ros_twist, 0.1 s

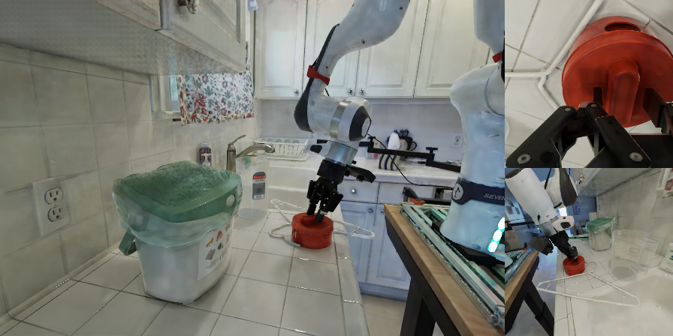R 363 -79 75, 28 16 -95, -49 87 0, 46. Camera 390 622 370, 22 -95 -22, -97 -23 1

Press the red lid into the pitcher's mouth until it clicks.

twist: {linear: {x: 0.001, y: -0.004, z: -0.006}, angular: {x: 0.00, y: 0.00, z: -0.02}}
gripper: {position: 0.046}
